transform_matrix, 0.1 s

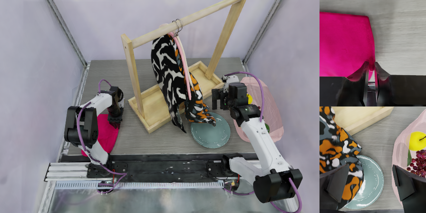R 295 -287 199, 78 -4 -62, 4 -99 12, 86. L 241 277 25, -2 1 -100, -7 -100 -1, 9. Camera -168 19 947, 50 1 -87, 0 -100 -2
right matrix: 0.624 0.044 0.780 0.295 0.119 -0.992 -0.039 -0.287 0.772 0.117 -0.624 0.199; gripper: 0.086
left matrix: 0.998 -0.066 -0.018 0.241 -0.066 -0.998 0.014 0.277 -0.018 -0.013 -1.000 0.025; gripper: 0.009

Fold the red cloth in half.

right matrix: 0.624 0.044 0.781 0.295 0.119 -0.992 -0.039 -0.287 0.773 0.117 -0.624 0.199
left matrix: 0.998 -0.048 0.037 0.255 -0.048 -0.999 0.004 0.283 0.037 -0.006 -0.999 0.061; gripper: 0.000
